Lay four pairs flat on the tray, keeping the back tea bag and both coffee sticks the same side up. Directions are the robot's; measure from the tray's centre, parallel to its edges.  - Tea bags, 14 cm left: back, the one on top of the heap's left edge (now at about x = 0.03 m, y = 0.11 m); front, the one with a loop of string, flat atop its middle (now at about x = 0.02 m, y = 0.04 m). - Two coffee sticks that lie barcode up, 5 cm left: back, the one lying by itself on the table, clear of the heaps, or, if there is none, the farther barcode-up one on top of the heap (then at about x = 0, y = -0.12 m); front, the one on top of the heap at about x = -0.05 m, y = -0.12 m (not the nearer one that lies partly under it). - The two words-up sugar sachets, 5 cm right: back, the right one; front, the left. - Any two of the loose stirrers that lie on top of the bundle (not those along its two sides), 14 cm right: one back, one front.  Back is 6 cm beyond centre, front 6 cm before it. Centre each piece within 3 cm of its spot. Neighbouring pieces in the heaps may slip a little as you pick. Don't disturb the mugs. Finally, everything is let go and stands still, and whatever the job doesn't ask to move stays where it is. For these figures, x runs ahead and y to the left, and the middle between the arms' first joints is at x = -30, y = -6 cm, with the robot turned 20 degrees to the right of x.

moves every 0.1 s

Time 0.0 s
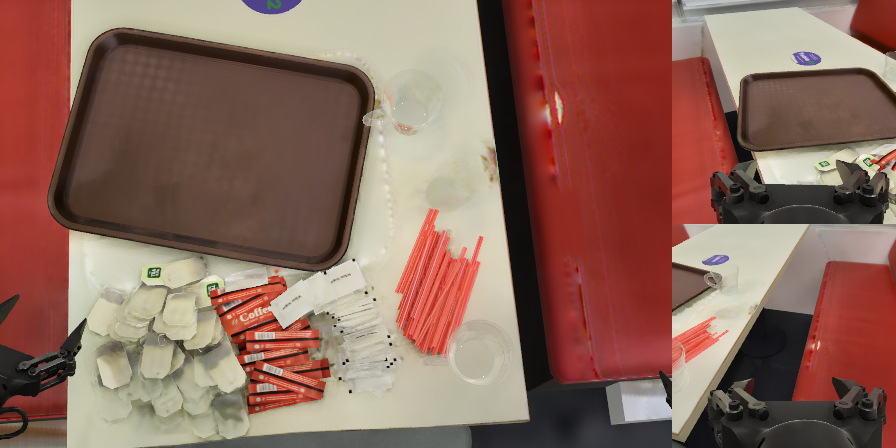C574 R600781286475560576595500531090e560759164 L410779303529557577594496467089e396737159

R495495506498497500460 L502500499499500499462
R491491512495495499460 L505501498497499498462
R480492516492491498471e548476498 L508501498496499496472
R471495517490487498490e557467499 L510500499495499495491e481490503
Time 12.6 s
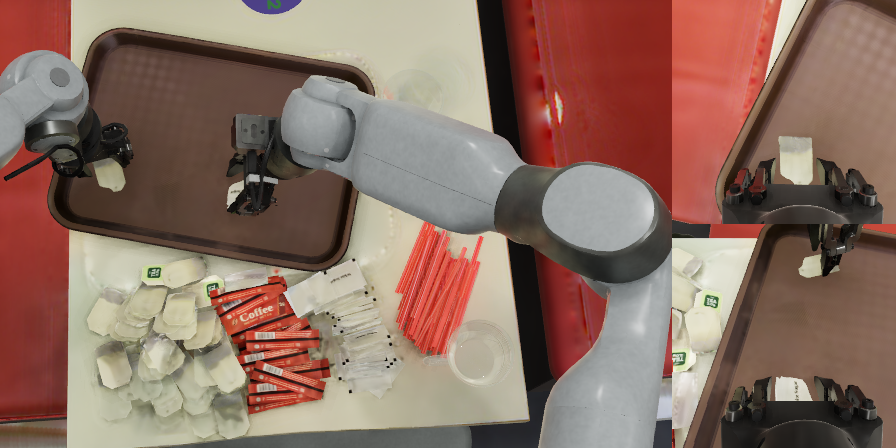C574 R458813347456590502495496600051e558700299 L416812356498600509596500528049e372694289

R501502500
hold
hold
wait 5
R504496497500499500500 L500491497
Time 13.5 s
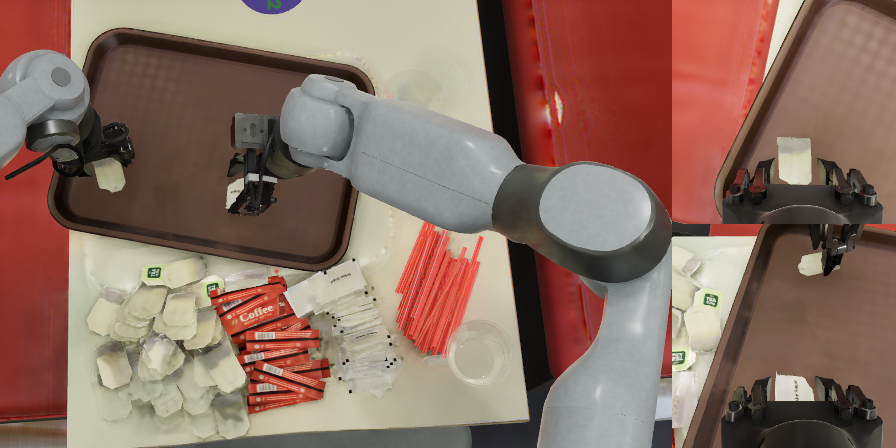C574 R458814346457590501495496600052e558699299 L416811357497600509596500527049e371694288

R509491495499498499500 L500483494500499499500
R515488493497496498500 L501478485
R518487493497496498500 L502478478
R520488492498496498500 L505482472501499499500
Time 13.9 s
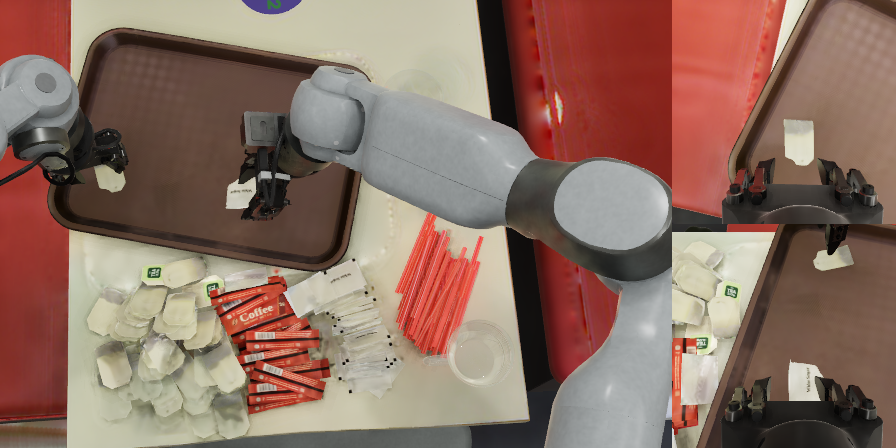C574 R464810342459591495489500599052e561695298 L416803351498600509596499529049e366690283

R520489490497495498500 L505485470e480499475
R520489490497495497500 L505488466500500498500
R520489491497495497500 L506489468
R520489490497495498500 L504492467500500499500
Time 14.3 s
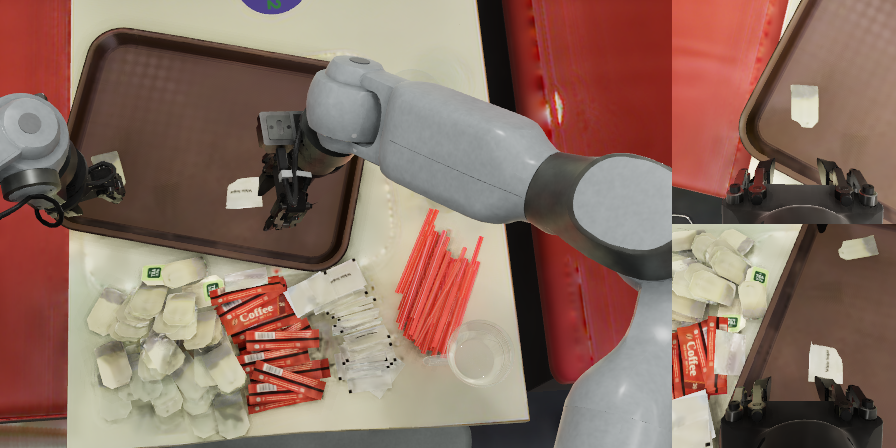C574 R471806337463592488482506598052e564690297 L417799338500599510595497530049e359690274

R521491491497495498500 L505492467500499499500
R521491490497495497500 L504494466
R520491490497496497500 L504495466500500498500
R520491490497495498500 L504496466
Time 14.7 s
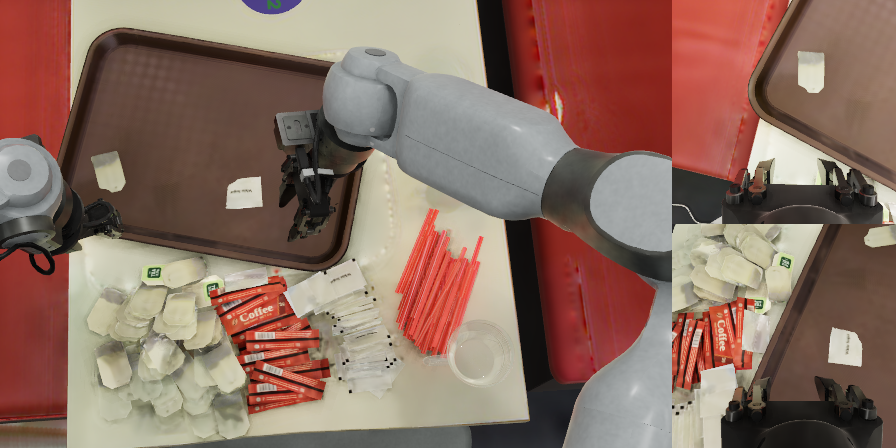C574 R479803332468593480475512596052e566686296 L418797325501599510595496531049e353690265

R521492490497495498500 L504497465500499499500
R521493489497496497500 L505497466
R520493488496495497500 L504498465500500499500
R520494488496495498500 L504500466501499498500e490506472
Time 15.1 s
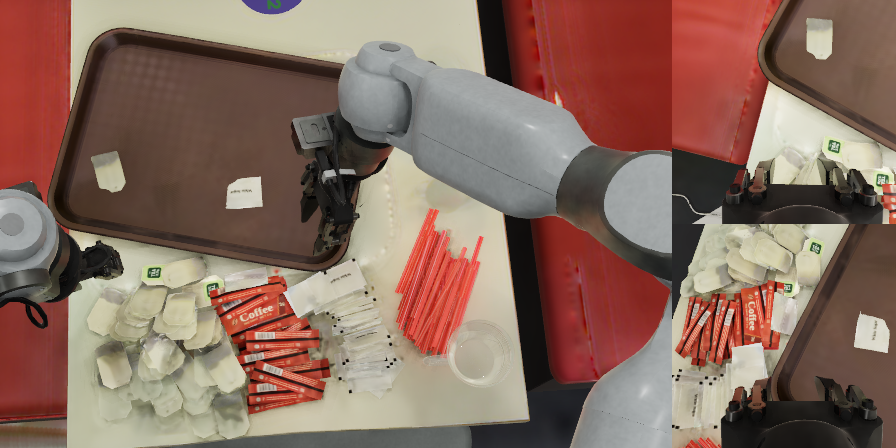C574 R486801326472592473469518593052e568683296 L419796314502599511595494532049e349691257

R520495490497496498500e510498496 L504501465
R521496489497495498500 L504502464
R517496488497495498500 L504503466500500499500
R511498492498498499500 L503503478
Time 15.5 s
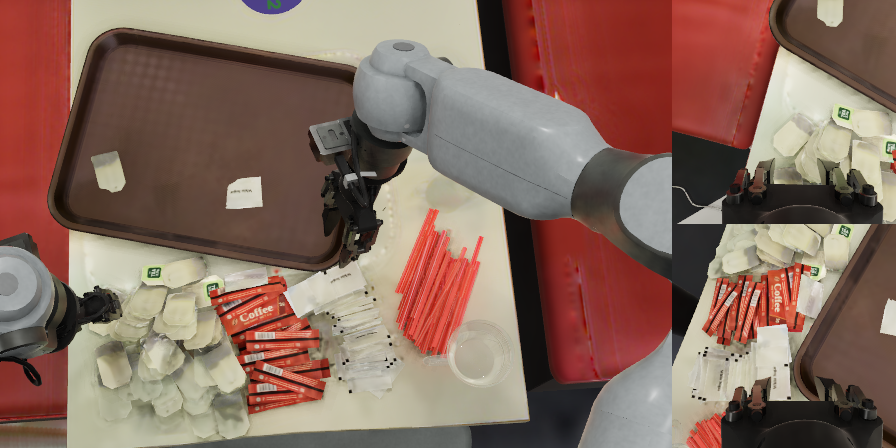C574 R495800321478592467463523590052e571682294 L419797300503599512594493533049e346693246

R510500493498498499500 L504504481
R511501492498497499500 L502505482500499499500
R511501493498497499500 L503505479
R508500495 L502503486
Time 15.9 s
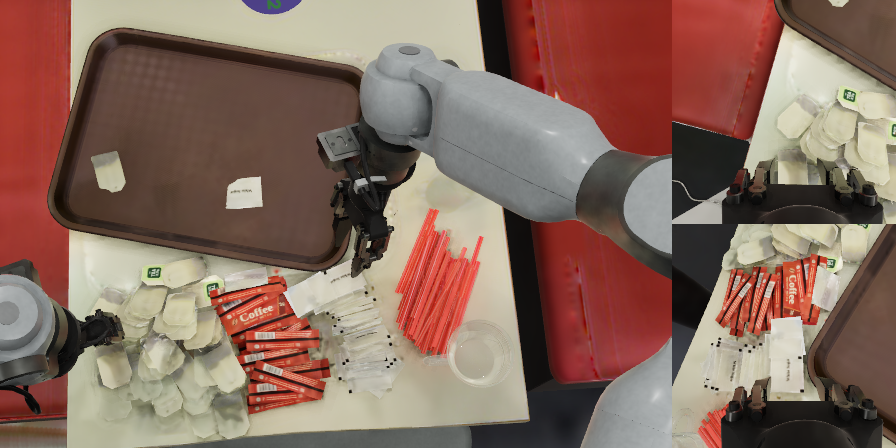C574 R499800318480591464460527588052e571682294 L420799293504599512594492533049e345693242

R505502497500499499500 L502505489
R504504497 L501507492
R502504497 L501506492
R502503497 L501505494
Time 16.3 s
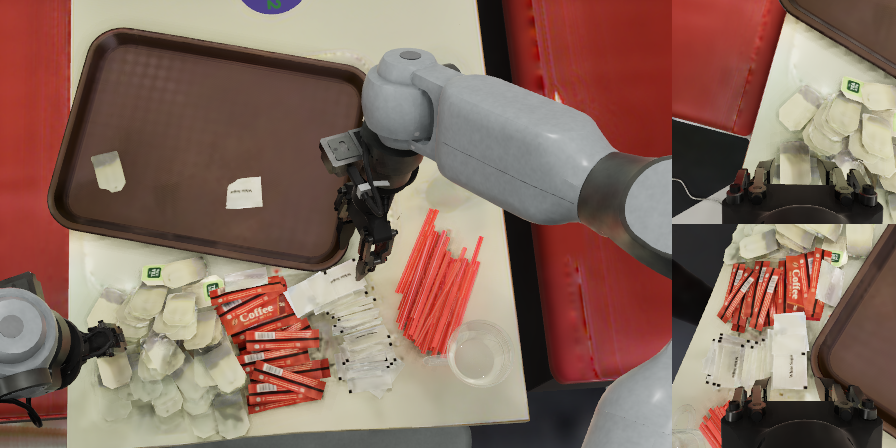C574 R500802317481591464460527588052e572682294 L420801291504599512594492533049e345693241

R502503497499500500500 L501504495
R502503497 L501504495
R502503497 L501504495
R502503497 L501504494
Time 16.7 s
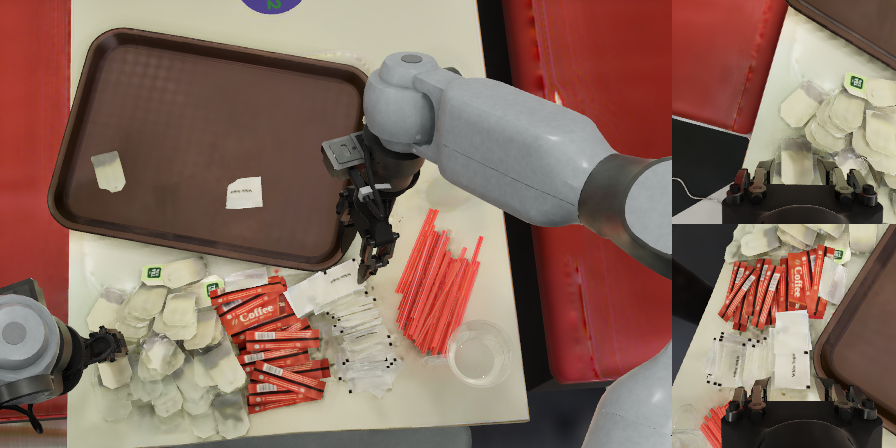C574 R500803316482591463460527588052e572682294 L420803289504599512594492534049e345694241

R502503498499499500500e497498501 L501502496
R501501499e496497501 L501501497
hold
R499498500
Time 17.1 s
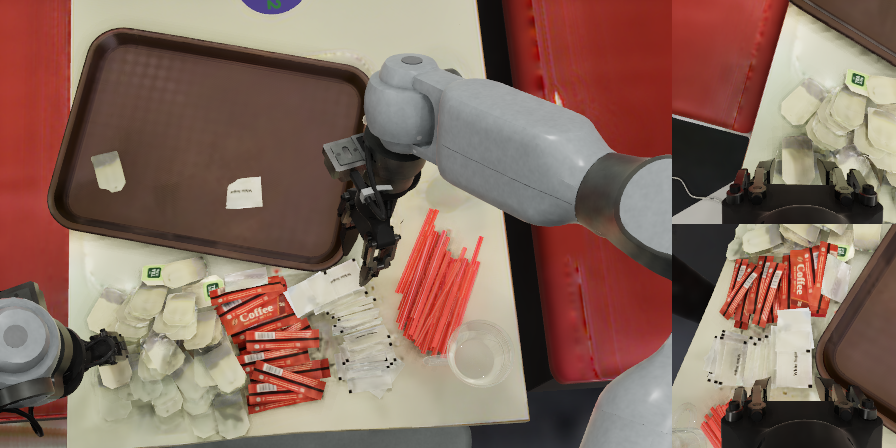C574 R501804316482591462459528587052e571682294 L420803289504599512594492534049e345694241

hold
hold
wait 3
R500504499 L501508500500499500500
R500508499501500499500 L502516501500498500500
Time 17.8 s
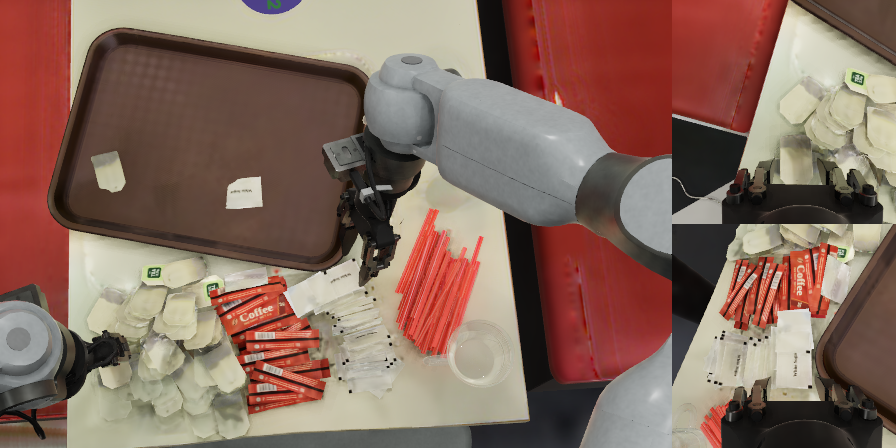C574 R501803316482591462459528587052e571682294 L421804289505599512594491534049e345694242

R500510498 L500515500
R499510496 L499511500
R499509497 L499508501
R500507498 L499506501
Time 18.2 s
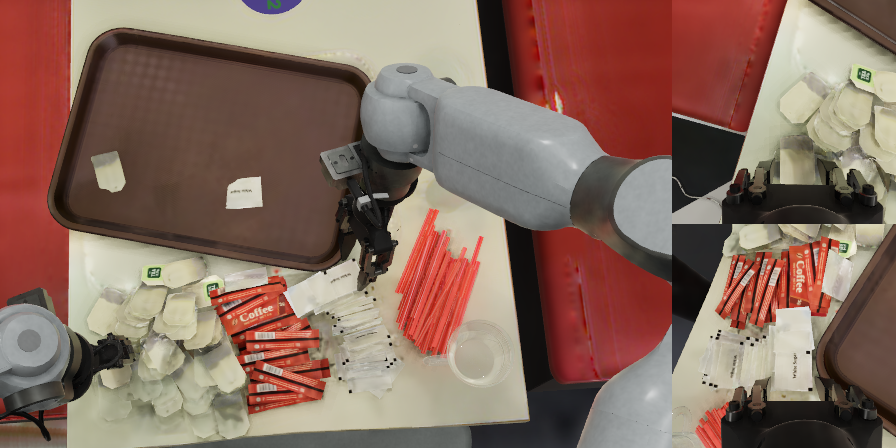C574 R500807315483591463459528587052e570683295 L421809288505599512593492535049e346694246

R500504500500500500481 L499503501500500500481
R500503500500500500481 L499502501500500500481e501497505
R500502500500500500487 L499501501500500500487e501497505
R500502500500500500492 L499500501500500501492
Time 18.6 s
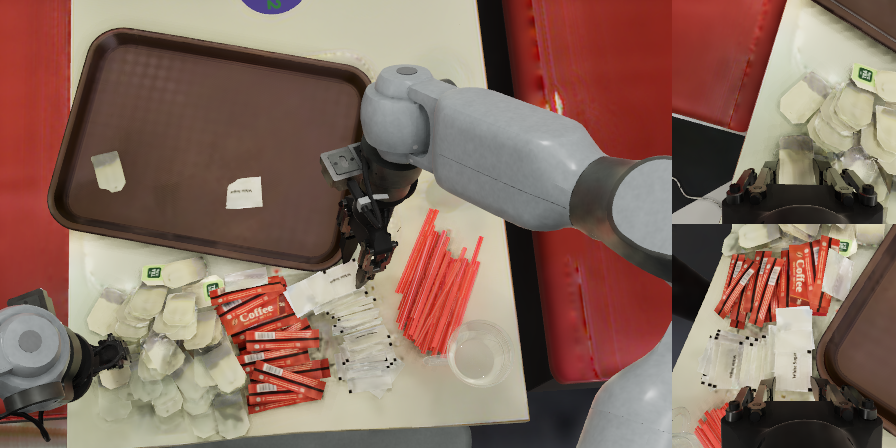C574 R500807315482591463459528587042e570684295 L421810288505599512593491535038e346693247

R500502500500500500492 L499500501499500501492
R500502500500500500492 L499500501499500500493
R506500503 L499499498
R512498506 L498497494
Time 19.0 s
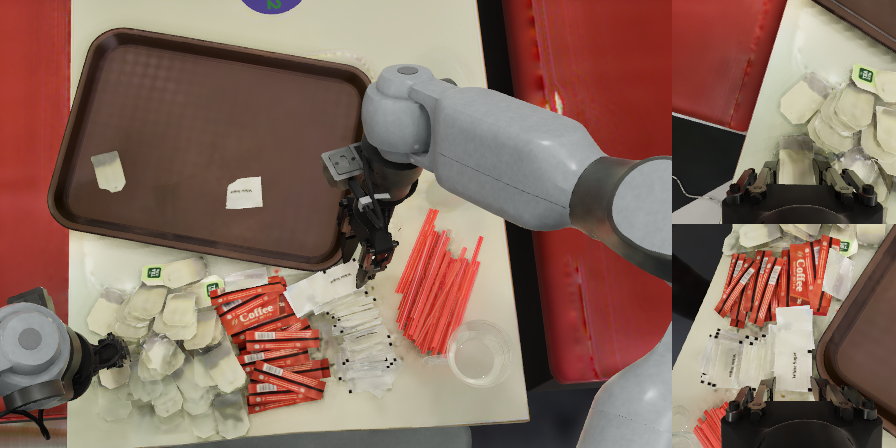C574 R500808315482591463459527587041e570684295 L421810289505599511593492535038e346693247

R515492507 L498493492
R515488507 L498490491
R508478505 L501478496
R503470503 L502468499
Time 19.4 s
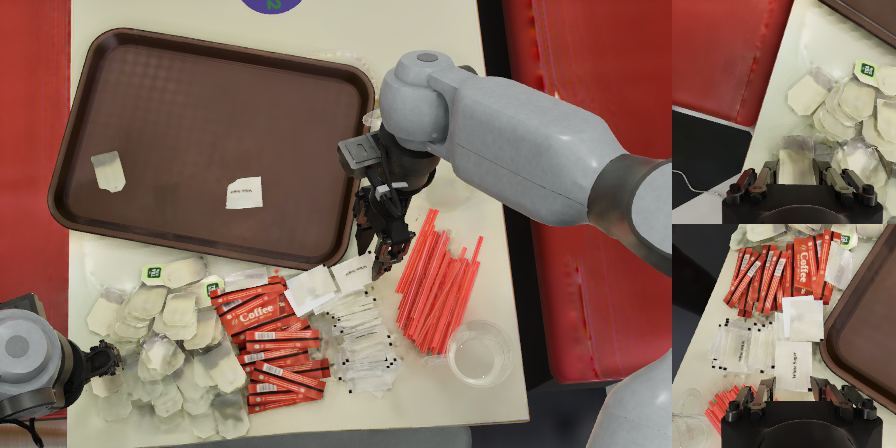C574 R506802316483591462459528587041e573681293 L420804285504599510593493536038e345693240

R500478502 L503478502
R499490503 L502493502
R500498500
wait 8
R496499506501501500504 L500492506501500500504
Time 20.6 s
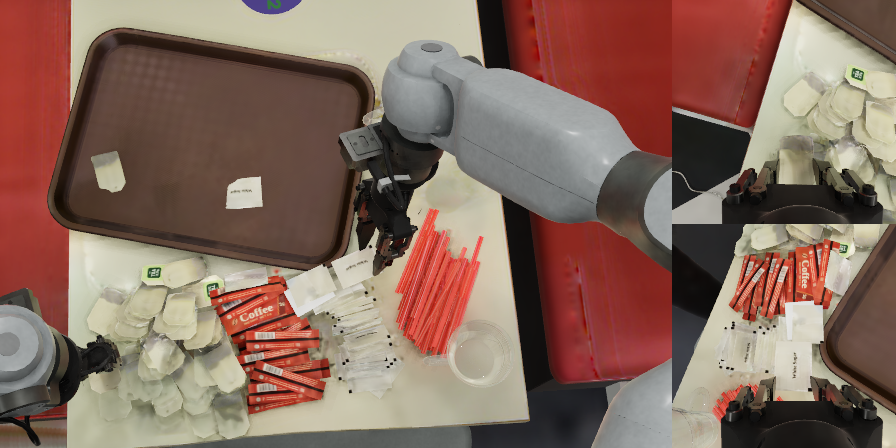C574 R506798317483591463459528587041e574678292 L421800286505599511593492535038e344693237

R493499511501503501500 L500485512
R489501517503506501500 L501486525
R487503519504508501500 L500490534503500501500
R486504518503508502500 L498494539503500501500
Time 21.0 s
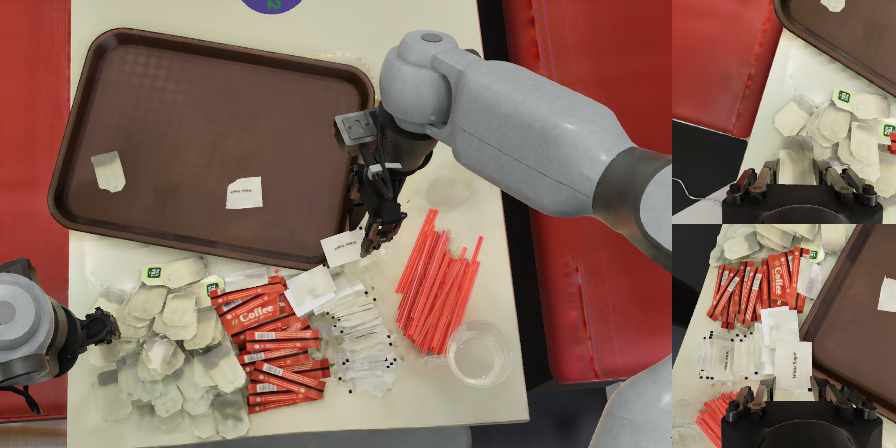C574 R502798323479592468466524591041e573679293 L421795294504599513593492535038e345692241

R487504519503508502500 L499497538502500500500
R487505519504509502500 L498499540503500501500
R486505518504508502500 L498500539503500501500
R487505517503508502500 L499501538
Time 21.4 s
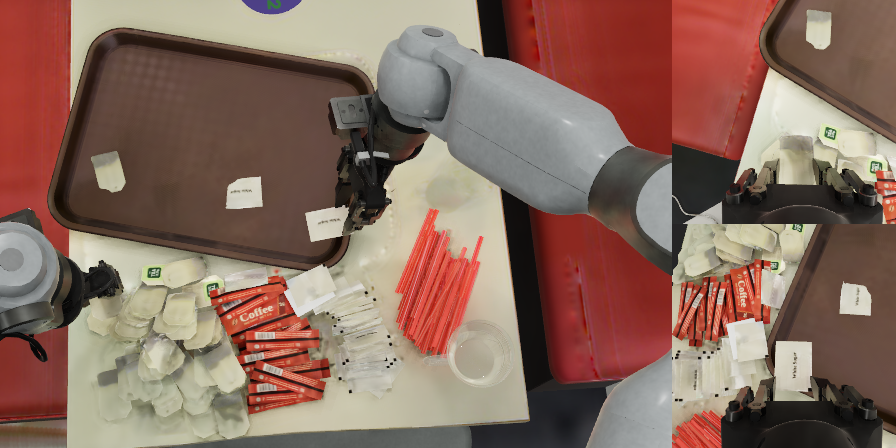C574 R496799333472593477479517596041e573681293 L421795310504599515593491534038e348690253

R488505519503509502500 L498501538502499500500
R487505518503508502500 L498502539503499500500
R487506518503508502500 L499503538
R486506518504508502500 L499504537502500500500
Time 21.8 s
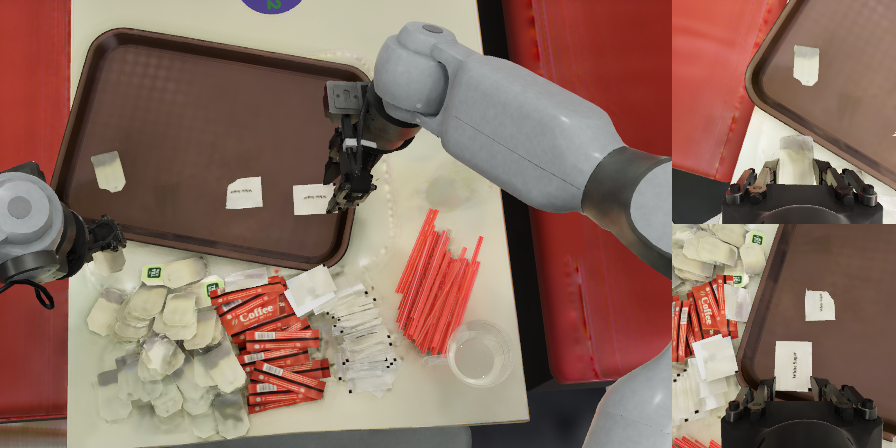C574 R491801341467593486491512599041e572684294 L421796325504598518593490535038e352689262

R487506518504508502500 L499504538503500501500
R486505517503508502500 L498505537
R487506518503508502500 L499505537502500500500
R486506517503508502500e492503504 L498506537503499500500e510508518
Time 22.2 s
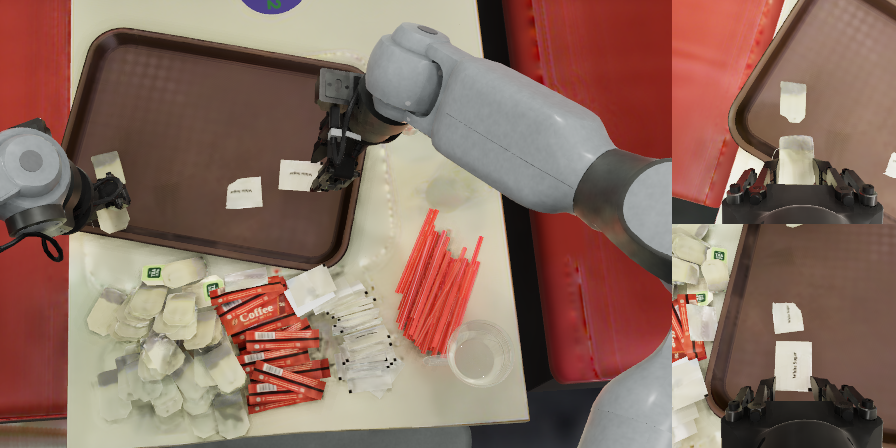C574 R486802350463593495503506600041e571688294 L421798339504598521593489534038e357689271

R487507517503509502500e491502504 L499507537e511510518
R489508518504508501500 L500507537502500500500
R489508518504508501500 L499506538
R487508516503508502500 L498507537502500501500
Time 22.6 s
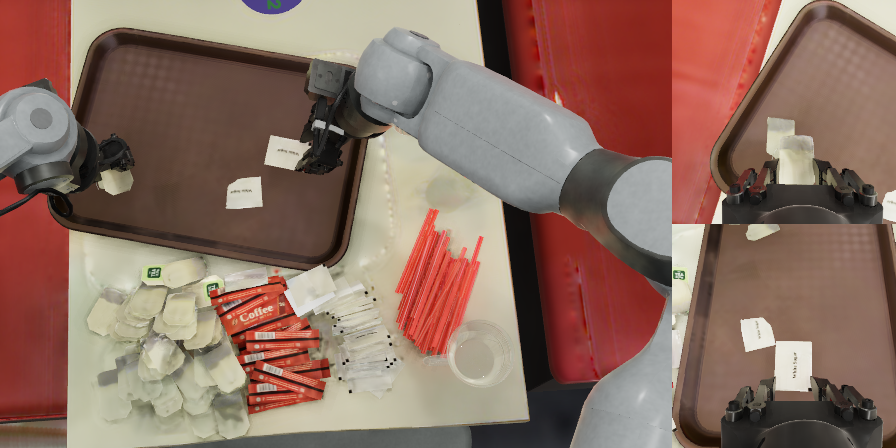C574 R482804358461592506516501599041e569690296 L421800353503597523593489534038e362692278

R486507516503508502500 L499507537503499501500
R486508517503508502500e488505504 L499508536
R485508517503508502500e486504505 L499508536502500500500
R489510517504508501500 L499508537e517511517
